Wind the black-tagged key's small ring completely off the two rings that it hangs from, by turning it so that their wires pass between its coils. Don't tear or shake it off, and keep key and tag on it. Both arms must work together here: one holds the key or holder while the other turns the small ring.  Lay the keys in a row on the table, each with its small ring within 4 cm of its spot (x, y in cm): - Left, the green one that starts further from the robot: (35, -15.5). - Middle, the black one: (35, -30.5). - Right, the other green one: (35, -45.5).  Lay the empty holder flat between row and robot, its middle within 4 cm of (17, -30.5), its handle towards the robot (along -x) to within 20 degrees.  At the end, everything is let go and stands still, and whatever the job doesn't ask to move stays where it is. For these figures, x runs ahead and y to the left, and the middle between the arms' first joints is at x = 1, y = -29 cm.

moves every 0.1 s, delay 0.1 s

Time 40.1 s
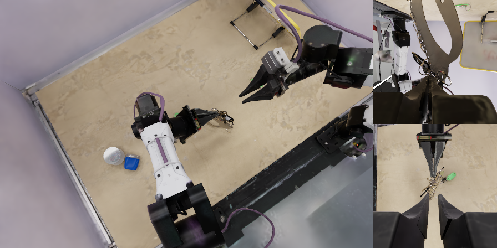C576 R538646307410527466465501594014 L524664300581551530464503593002

R499504495 L507473499504499490498
R499504495 L506474499503499491498
R499503496 L506475498503499492498
R499502497 L506478498503500492498
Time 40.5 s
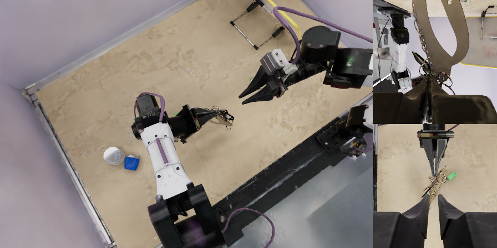C576 R538647306410528465464501593014 L524663300582549531463502593002

L505483498501500493498
L504491498499500495498
L503497499498500497499
L502499499
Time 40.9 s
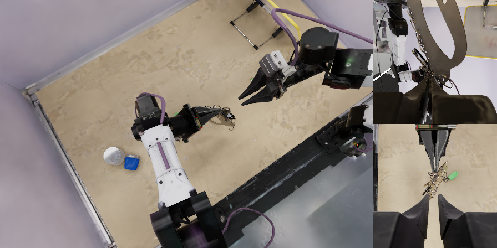C576 R538647305411529465464501593014 L525657300584543533463501593002

hold
hold
hold
hold
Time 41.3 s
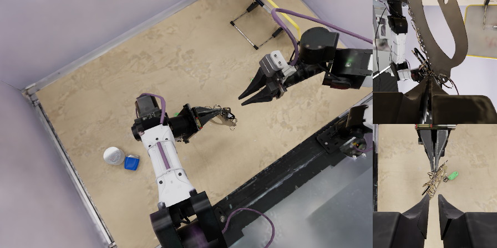C576 R538647305411529465464501593014 L525657300584542533462503593002

hold
R494501498
R489502495
R489502496
R488500497
R488496499501502503500
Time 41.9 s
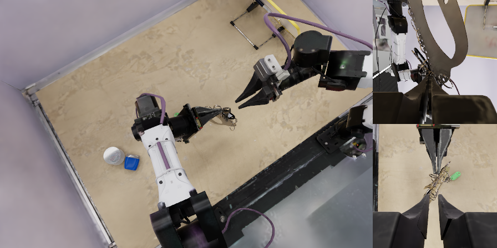C576 R536649304412531464462502593014 L525657300584542533462503593002

R487494498501502503500
R490494499500501503500
R491495500500501503500
R491495500499502503500
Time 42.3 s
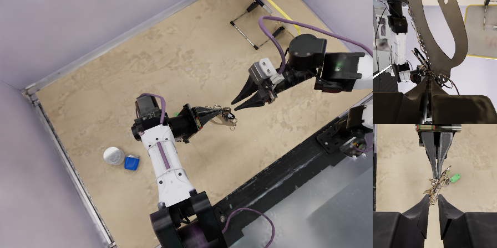C576 R534650302412531464462501593014 L525657300584542533462503593002

R489496499499502503500
R488496497
R490495499
R494494501
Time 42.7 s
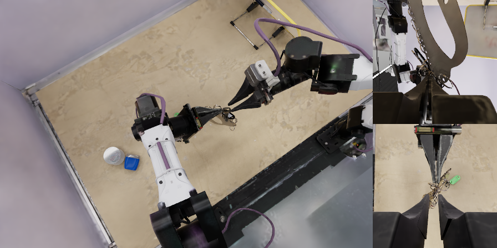C576 R532651302412531464463500593014 L525657300584542533462503593002

R496492502
R497492501
R497492501
R498494501
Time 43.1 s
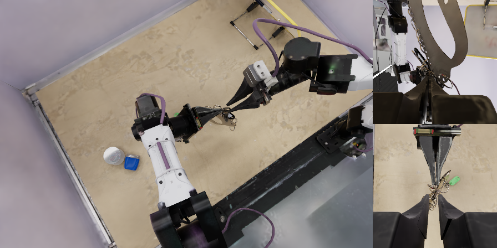C576 R530650302412531465463500593014 L525657300584542533462503593002

R498494501
R499496501
R500497501
R500499501
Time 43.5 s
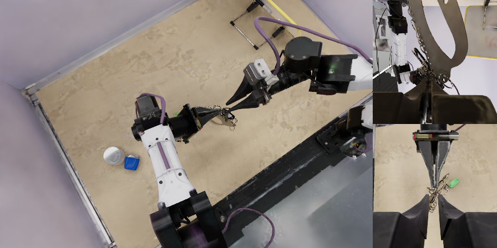C576 R530649302411529465464501593014 L525657300584543533462503593002

hold
hold
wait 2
R498502499500500499494
R496504498500500499494
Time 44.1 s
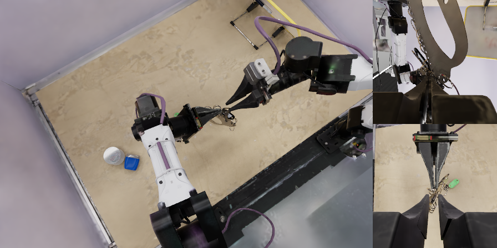C576 R530649302411528465464501593014 L525657300584543533462503593002

R495504498
R493506497
R491507496
R491506496
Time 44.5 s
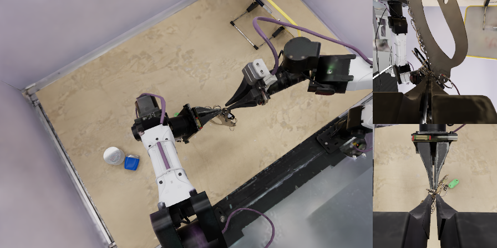C576 R529650302411529466464501593007 L525657300584543533462503593002

R493504496
R495502497
R496501497
R496501497
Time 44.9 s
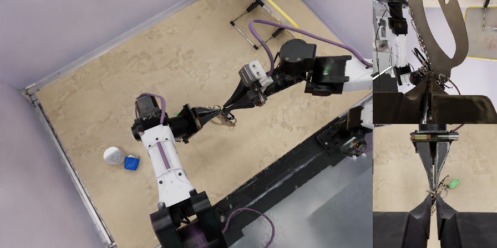C576 R528651301411529465464501593007 L525658300584543533462503593002

R496501497
R497501497
R498501498
R499501498
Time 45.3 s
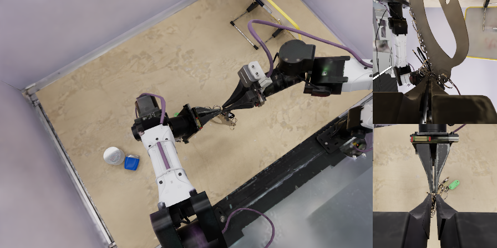C576 R527651301411529465464501593007 L525658300584543533462503593002

hold
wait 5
R500501500502499496500
R499501499503499492500
R499502499505500488500
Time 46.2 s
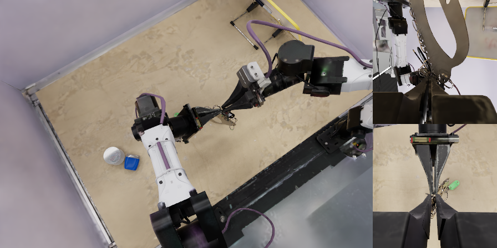C576 R526650301411530465464501593007 L525657300584543533462503593002

R502506500506500486500
R505513500507500483500
R508518502507500481500
R508519502507500480500
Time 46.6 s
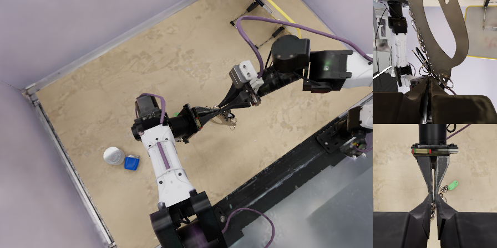C576 R524647300414538466464500593007 L525657300584543533462503593002

R509519502507500480500
R511517502505500484500
R512517502504500488500
R513516502503500491500
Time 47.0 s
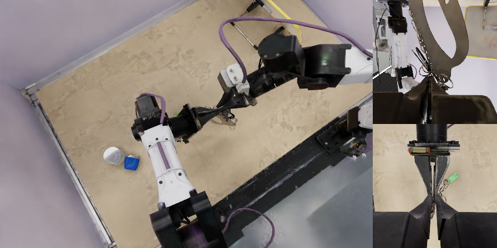C576 R523648300419550469464500593007 L525657300584543533462503593002

R510512502502500494500
R507509501502500496500
R507508501502499496500
R507508501501499496500
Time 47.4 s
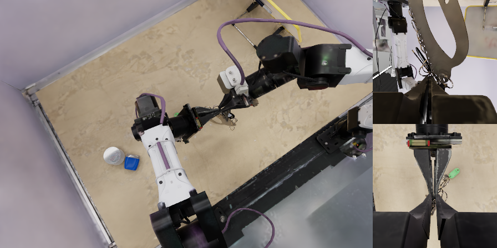C576 R524649300421552469464500593007 L525657300584543533462503593002

R507508500501499496500
R505507500500500497500
R504505500
R503504500
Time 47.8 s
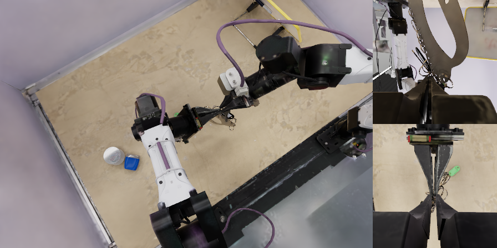C576 R525650300422555470463500593007 L525658300584543533462503593002

R501502500
hold
R498499500
R498499500
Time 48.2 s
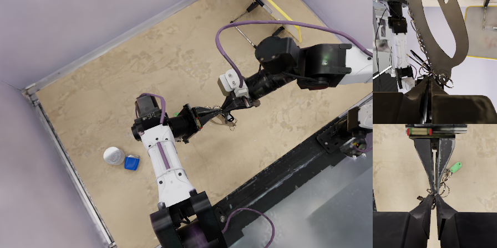C576 R526652300423557470464501593007 L525657300584543533462503593002

R498499500
R498499500
R498499500
R498499500
R499498500
R499498500
